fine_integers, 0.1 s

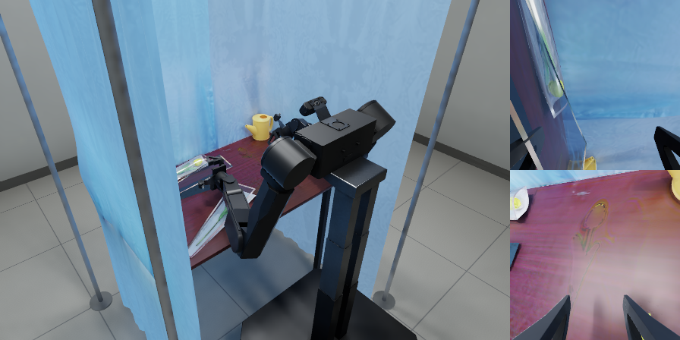R 566 -252 96, 60 41 -69, 22 -91 -35, 47. L 556 130 114, 100 -6 3, -3 0 100, 99. Camera -641 853 1045, 64 -52 -56, -63 -77 0
56606,-25213,9627,-25585,-1224,-9317,4742,55576,13013,11428,12167,11459,11782,9905

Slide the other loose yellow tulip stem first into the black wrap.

53807,-29469,6757,-26689,-1565,-8806,4790,55593,13021,11456,12165,11457,11788,9905
